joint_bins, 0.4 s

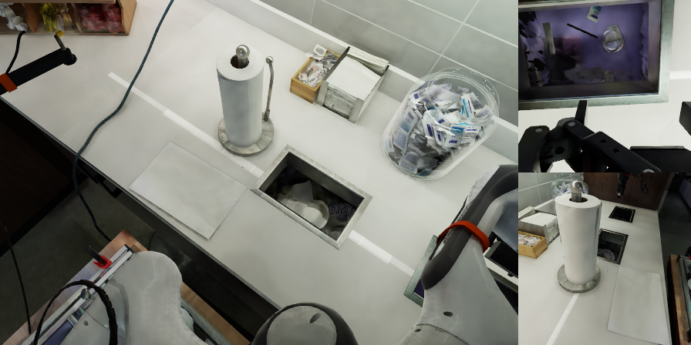R joints -80 57 69 -74 -55 100 -15, 564 -469 138, -1 -3 -100, 2 100 -4, 87. Camera 122 -180 853, 36 28 -89, 63 -78 1

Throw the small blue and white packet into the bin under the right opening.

129 128 127 129 128 127 127 254
